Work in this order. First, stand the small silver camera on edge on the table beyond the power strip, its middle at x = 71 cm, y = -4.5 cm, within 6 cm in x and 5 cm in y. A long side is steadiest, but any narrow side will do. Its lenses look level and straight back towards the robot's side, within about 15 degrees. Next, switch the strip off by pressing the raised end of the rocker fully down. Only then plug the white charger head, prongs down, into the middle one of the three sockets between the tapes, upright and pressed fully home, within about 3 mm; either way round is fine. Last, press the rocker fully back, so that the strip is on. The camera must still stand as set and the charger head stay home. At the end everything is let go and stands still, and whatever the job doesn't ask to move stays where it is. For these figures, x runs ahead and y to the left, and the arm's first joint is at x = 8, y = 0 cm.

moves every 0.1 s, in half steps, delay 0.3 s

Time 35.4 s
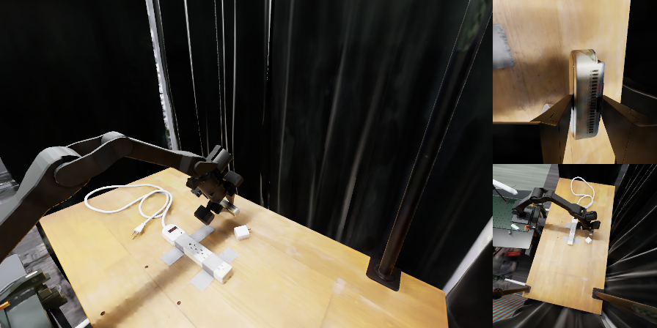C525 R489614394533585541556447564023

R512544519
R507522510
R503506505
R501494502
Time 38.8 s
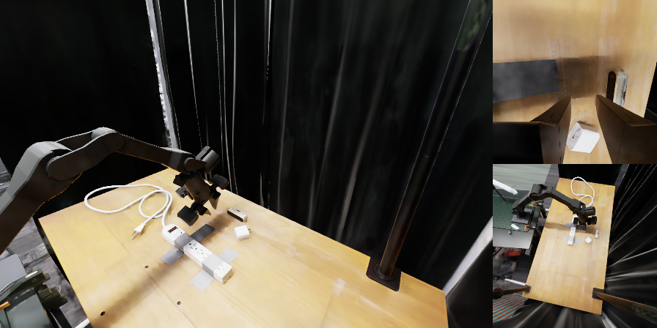C525 R467613387519594528560466572015

R414512458478498514500
R437520469482498509494
R454524476488500506500
R478514488495500503500
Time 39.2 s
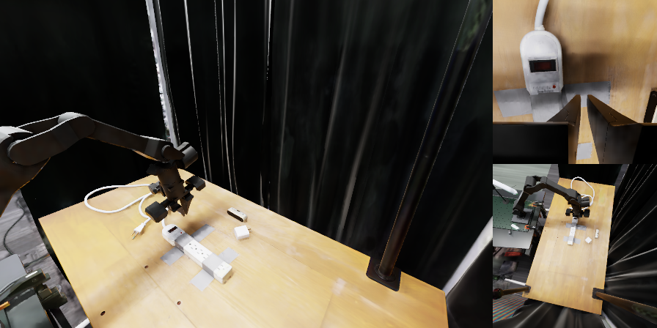C525 R447611378509599512562485577001

R496504496
hold
hold
hold
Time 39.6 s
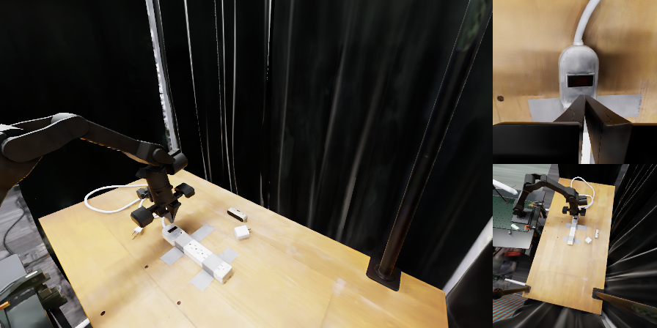C525 R441614375506600507562491578000

hold
R489514501
R476528501
R480532501
R493530499
R501522497
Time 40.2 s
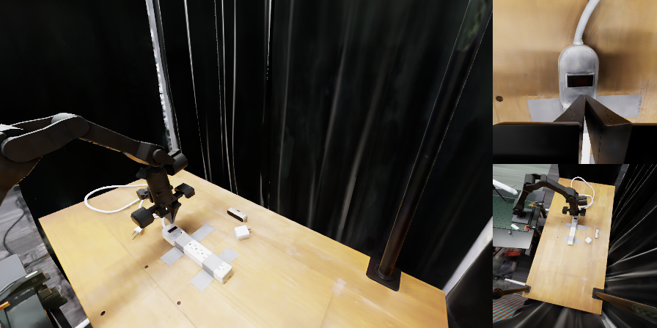C525 R440616375506600507562491578000

R501518497
R500514500
R499514498
R499514498
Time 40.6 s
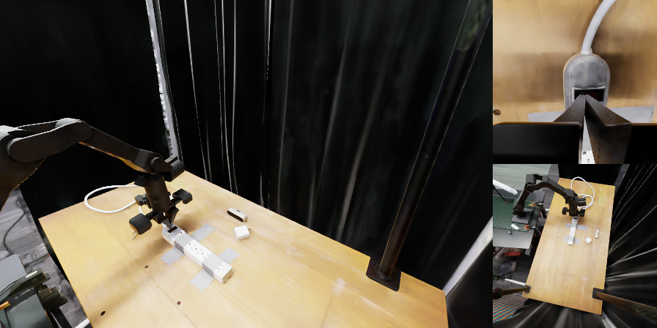C525 R439621375506600507562491578000

R499514498
R499510498
R499506498
R499508498
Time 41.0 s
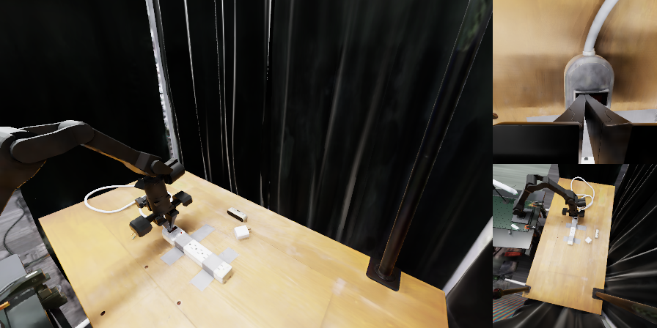C525 R439622375506600507562491578000

R499508498
R500506500
R499506498
R499508498
R499508498
R499482498
R502458499500502500500
R531442500505532502514
R557436502513558503509
R586454501520586503518
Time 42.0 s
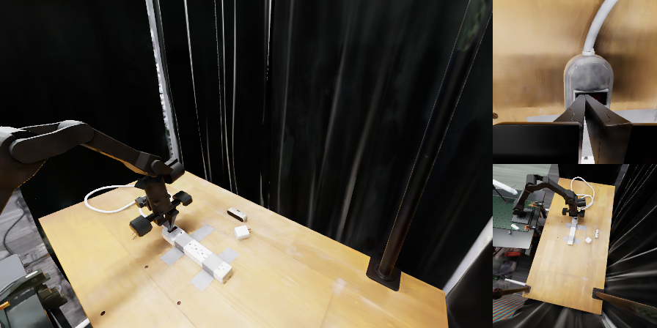C525 R439619375506600507562491578000

R597474500523598506506
R605484503527604509519
R606486502529604508509
R608482501531604509517
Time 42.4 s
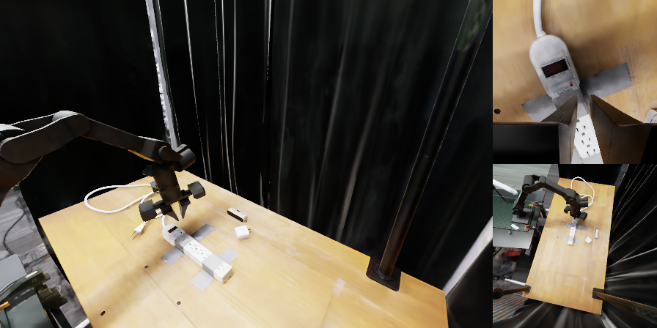C525 R454610376511598514593485533022

R608482501532602511510
R606486502536600513518
R605492503537600515510
R584512502534586514511
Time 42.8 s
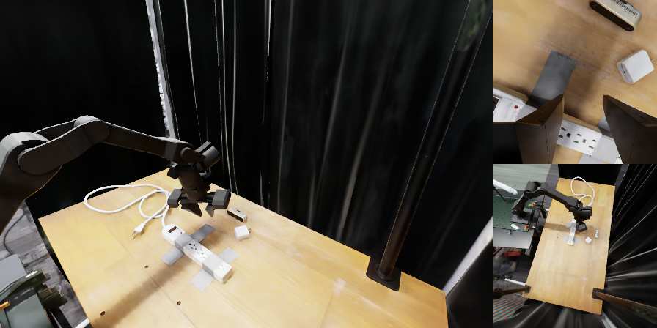C525 R475607376520596522591490460045

R565526501531574513500
R534538501524550508505
R516544501517534507500
R504528500508516503500
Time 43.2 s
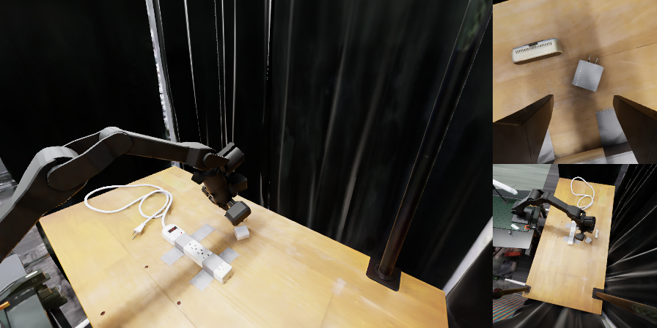C525 R493609377528592528550510414060

R500510500503506501500
hold
hold
hold
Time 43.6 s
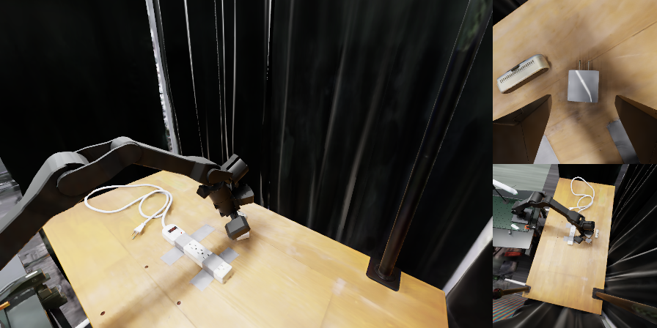C525 R495615376530591529535518408060

R504518507499500503500
R509540509496500504500
R513554513496500504500
R515556517
R514546515499500503488
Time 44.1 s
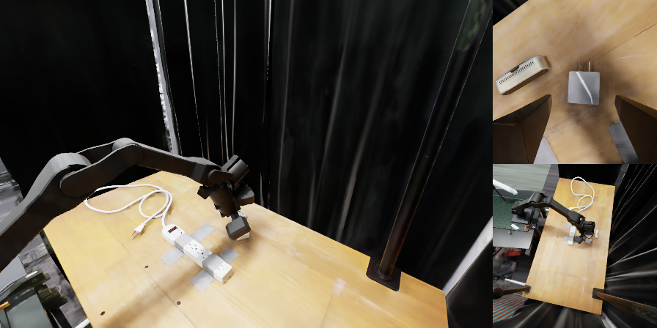C525 R496618377529591529535517408060

R511536512501500502488
R508520507500500500474
R501510502500500500481
R502502499500500500486
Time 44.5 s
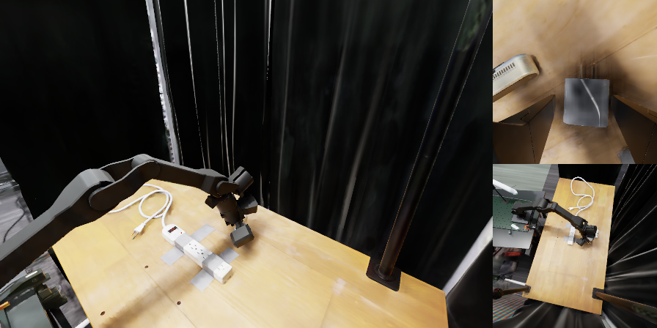C525 R498628380528592528535517408045

R499504498500500500488
R499502498500500500488
R500502500498500501488
hold
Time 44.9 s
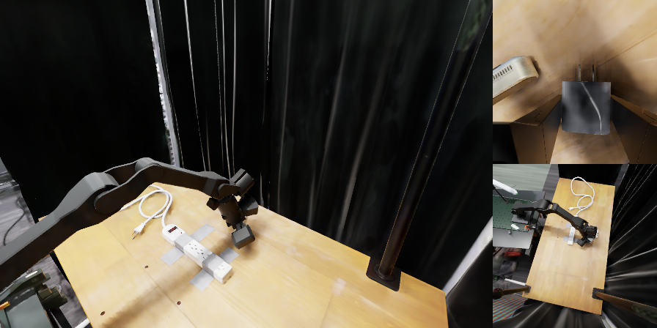C525 R498629381528592528535517408039

hold
hold
hold
R499476498
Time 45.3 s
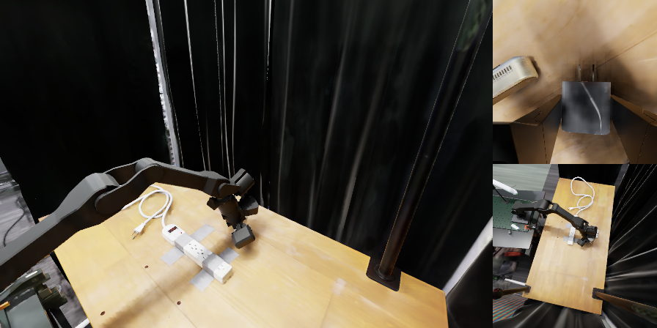C525 R498629381528592528535517408039

R500452500
R501424484
R504404469502496499490
R506440423
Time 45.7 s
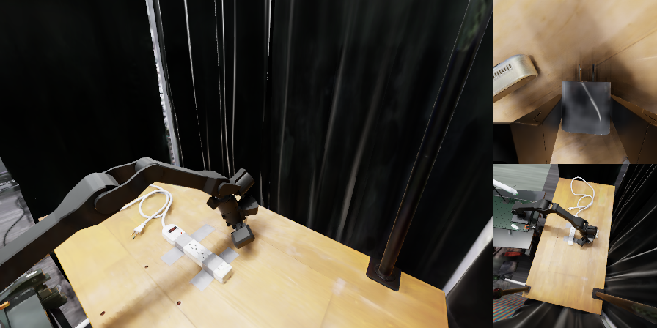C525 R498626380527593527535516408039

R506482387
R504506370
R504508370
R506502374500500500490
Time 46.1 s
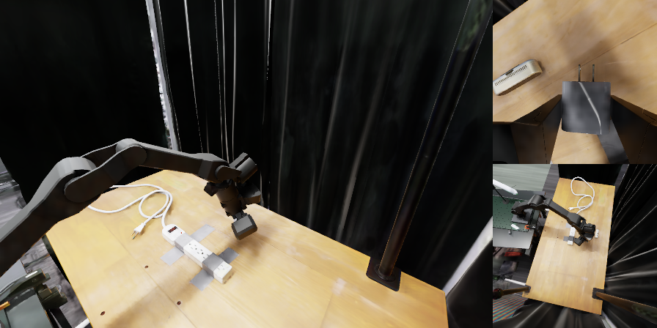C525 R499614367526592528537517409039

R506504374500502500490
R506504371500506500490
R505504372502506499490
R506516387501506497490
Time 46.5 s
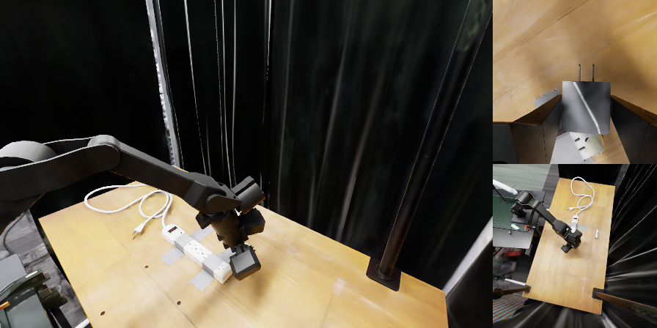C525 R499615341526593528536518408039

R504530406
R503550449
R503558483502496499490
R500552500
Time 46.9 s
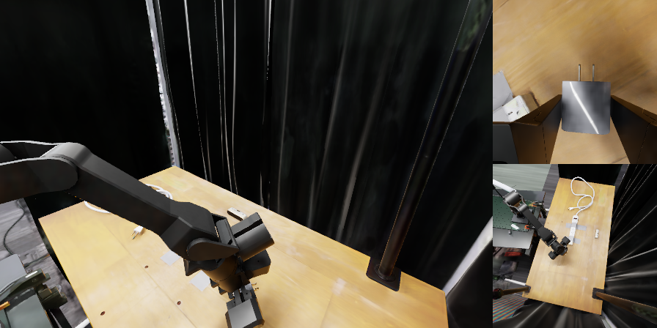C525 R499618318528592528532518407039

R500538500
R504516500
R503504501
hold
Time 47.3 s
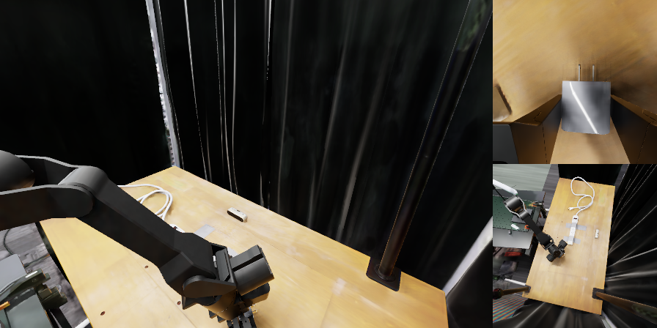C525 R499629315527592529534519408039

hold
R501494502501500497514
R500490500501500497514
R499488498500500482514
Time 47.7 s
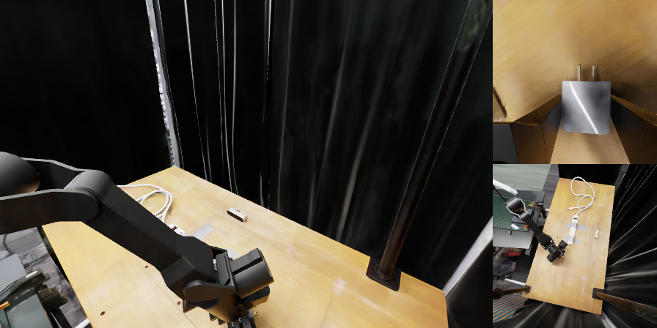C525 R499629315528592529534519408039

R503482496501502466500
R501482497503506445500
R500478496508508431500
R496486496510510427500
